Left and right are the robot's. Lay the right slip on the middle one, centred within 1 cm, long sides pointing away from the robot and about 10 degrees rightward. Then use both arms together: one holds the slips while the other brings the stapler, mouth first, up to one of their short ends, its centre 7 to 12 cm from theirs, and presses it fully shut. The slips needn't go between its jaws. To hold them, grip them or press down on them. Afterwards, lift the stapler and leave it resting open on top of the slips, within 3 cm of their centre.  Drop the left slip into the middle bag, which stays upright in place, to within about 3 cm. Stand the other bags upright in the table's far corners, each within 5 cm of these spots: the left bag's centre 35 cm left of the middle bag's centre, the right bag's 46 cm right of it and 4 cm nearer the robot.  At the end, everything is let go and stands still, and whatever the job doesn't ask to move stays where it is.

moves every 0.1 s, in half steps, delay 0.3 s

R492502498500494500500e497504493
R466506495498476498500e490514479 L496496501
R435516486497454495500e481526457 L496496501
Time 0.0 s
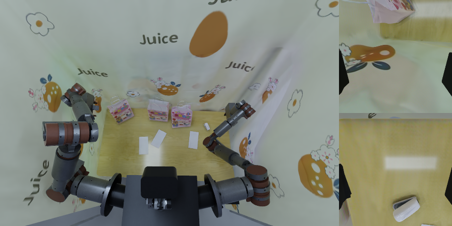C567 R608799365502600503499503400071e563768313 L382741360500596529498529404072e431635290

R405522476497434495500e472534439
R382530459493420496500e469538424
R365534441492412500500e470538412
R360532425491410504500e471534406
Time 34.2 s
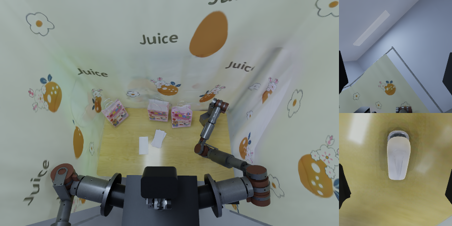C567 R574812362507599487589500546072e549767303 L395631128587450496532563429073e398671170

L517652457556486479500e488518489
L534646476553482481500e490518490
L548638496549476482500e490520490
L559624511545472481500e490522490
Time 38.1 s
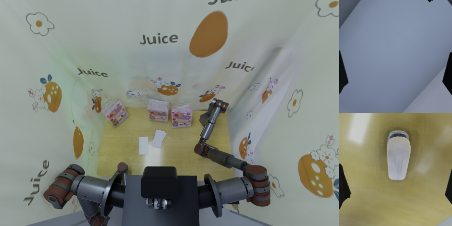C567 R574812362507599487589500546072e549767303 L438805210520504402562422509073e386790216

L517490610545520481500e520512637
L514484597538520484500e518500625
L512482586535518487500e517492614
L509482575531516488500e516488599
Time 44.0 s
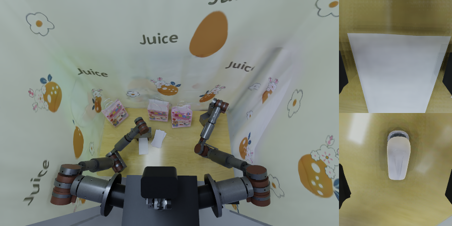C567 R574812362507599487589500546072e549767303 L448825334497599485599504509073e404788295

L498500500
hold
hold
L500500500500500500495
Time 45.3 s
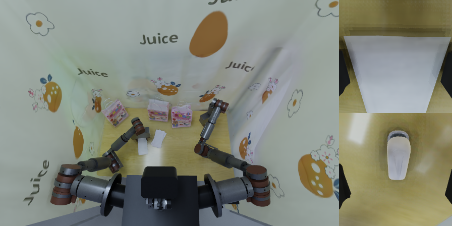C567 R574812362507599487589500546072e549767303 L446824333501599485599501512070e398788296

hold
hold
hold
L510460508531512500500
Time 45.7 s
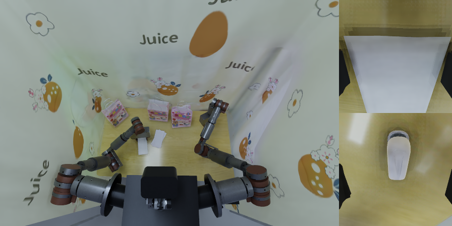C567 R574812362507599487589500546072e549767303 L447823333501599485599501512070e397788298

L519420516561522501500
L532410531560526498500
L546406544554532497500
L553396558550532496500
L558392565546530495500
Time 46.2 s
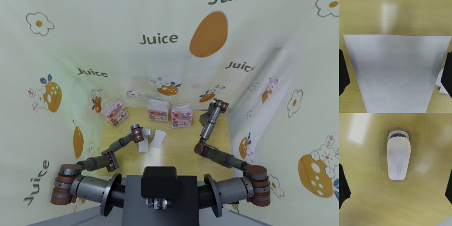C567 R574812362507599487589500546072e549767303 L450811337502599514600498502070e396786300

L559384570542528495500
L559378568542528497500e537460538
L554368563542524497500e547462530
L552364552538520496500
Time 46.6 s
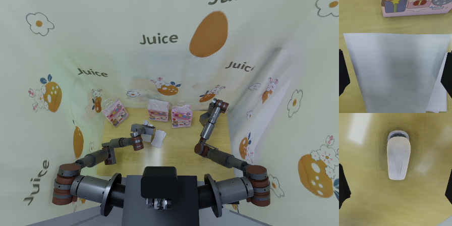C567 R574812362507599487589500546072e549767303 L461789350512587547598498478070e398779311

L546360544537520500500
L541360539539518500500e535444536
L536368532537516498500e534456524
L533376526531514496500
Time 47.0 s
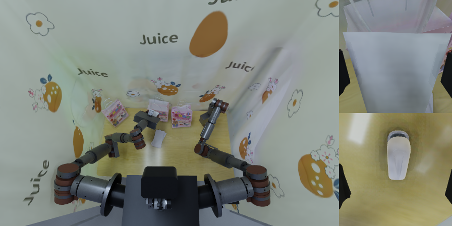C567 R574812362507599487589500546072e549767303 L473761363524570568592506461070e405768321

L528392522529512496500
L524406520528512494500
L521432517525510489500e498502498
L519450516521508486500e497524485
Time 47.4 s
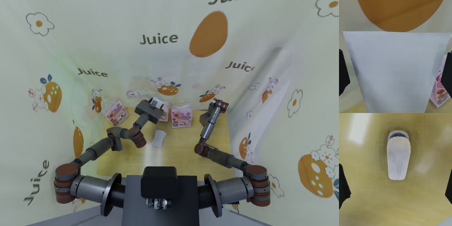C567 R574812362507599487589500546072e549767303 L481733370535549580587516453070e410758328

L510472512516506483500
L504488511515502479500
L487502512515490479500e487562456
L478510508513484476500e498570442
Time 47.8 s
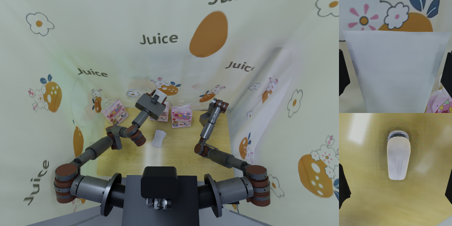C567 R574812362507599487589500546072e549767303 L486718374544529585585517450070e409757328

L460516504512474474500
L442514502511464476500
L474544509500480490500e508548444
L503570517489496502500e500542451
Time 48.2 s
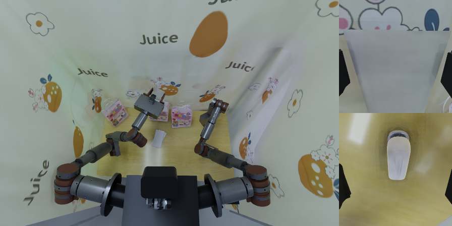C567 R574812362507599487589500546072e549767303 L482716377540510591591506460070e406769320

L507590516487500503500
L503602515487500505500
L500588508491500504500
L500568502e481538447
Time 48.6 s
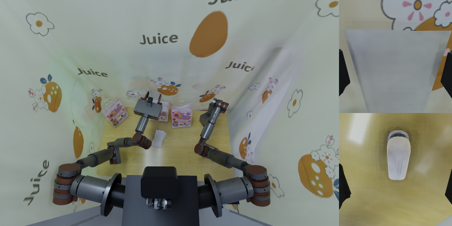C567 R574812362507599487589500546072e549767303 L477725378528508596596500472070e406777311

L500538500e495528458
L498516498
hold
hold
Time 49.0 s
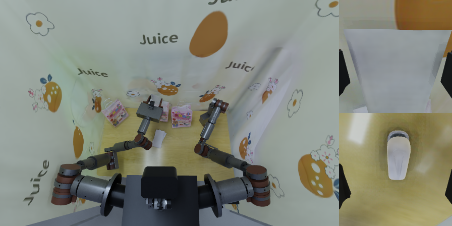C567 R574812362507599487589500546072e549767303 L478742380529514595596500471070e401784303

hold
L502500500500500500490
hold
L500500500500500500504
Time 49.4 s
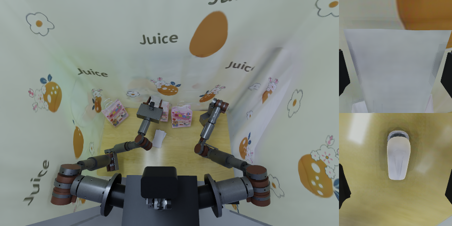C567 R574812362507599487589500546072e549767303 L477745380528515595596500472070e401786301

hold
L500500500500500500490
L500500500500500500514
hold
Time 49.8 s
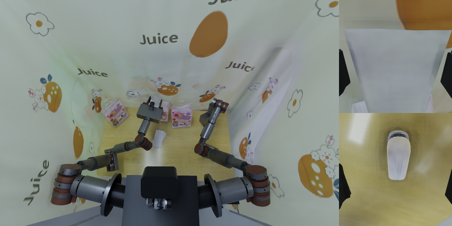C567 R574812362507599487589500546072e549767303 L478745380528515595596500472070e401786301

hold
hold
hold
hold
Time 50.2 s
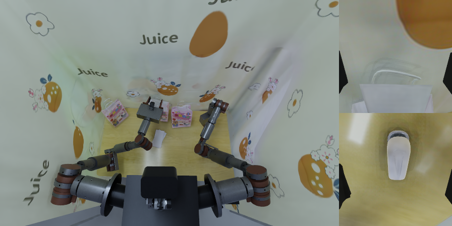C567 R574812362507599487589500546072e549767303 L478745380528515595596500472073e401786301

hold
hold
hold
hold
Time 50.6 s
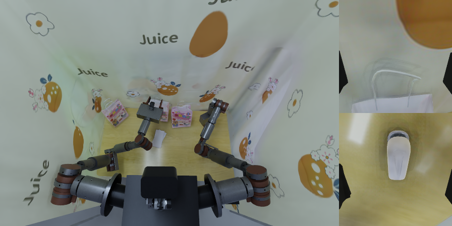C567 R574812362507599487589500546072e549767303 L478745380528515595596500472073e401786300

L499494475
L500488451
L506514450484504499460
L507546457467506499460e542512456
L508562463458508497460e545508461
L507576465450508495463
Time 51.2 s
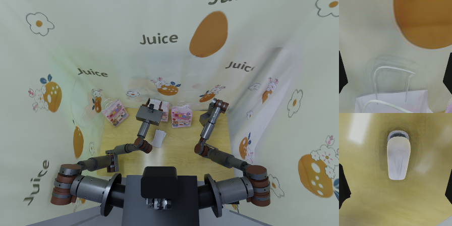C567 R574812362507599487589500546072e549767303 L477744374528517595596500472063e403786298

L507580465446508497480
L507586467443510498500
L505590468440510495500e503486525
L499590467438510495500e486486538
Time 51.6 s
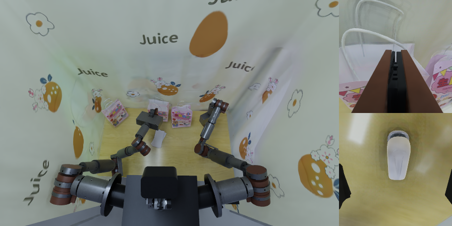C567 R574812362507599487589500546072e549767303 L479759365533547582594488468000e412787292

L496586469439512497500
L496588469437512497500
L496590469438510495500e480492524
L496586469442510496500e466492536
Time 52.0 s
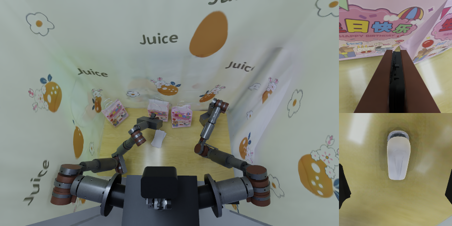C567 R574812362507599487589500546072e549767303 L479780357540578548591471470000e414785295

L494584472445510499500
L497582475447508497500
L498574479455508499500e469490532
L498568481462506498500e459488540
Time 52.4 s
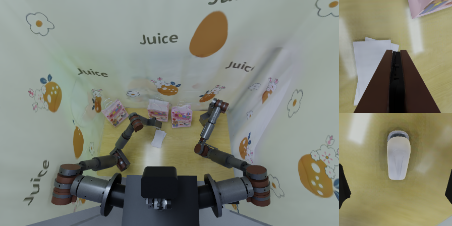C567 R574812362507599487589500546072e549767303 L478799349545589504588457479000e411783299

L496556491480504500500
L496544501
L498524500e478502506
L498506498e482500506
